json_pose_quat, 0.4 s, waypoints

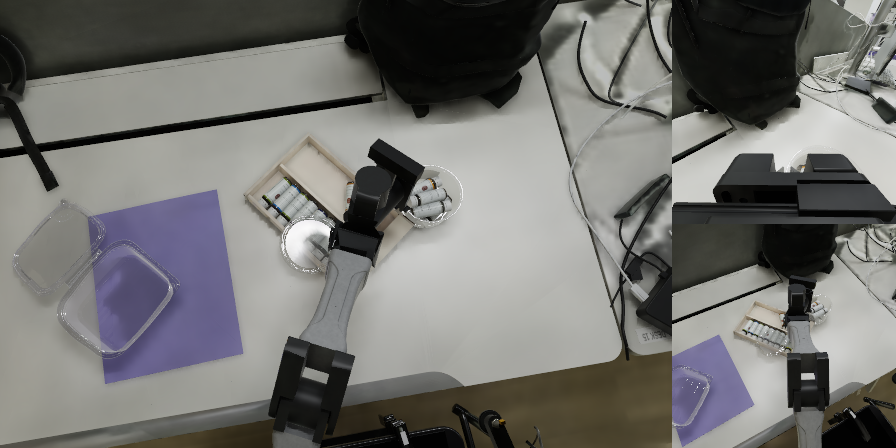R 610 -369 71, 63 -70 -34, -73 -68 7, 8. Camera 251 -164 1089, 27 -5 -96, -18 -98 0
{"arm": {"position": [0.610, -0.369, 0.071], "rotation": [0.254, 0.760, -0.306, 0.515], "gripper": 0.008}}

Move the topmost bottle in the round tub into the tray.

{"arm": {"position": [0.605, -0.365, 0.072], "rotation": [0.259, 0.762, -0.318, 0.502], "gripper": 0.000}}
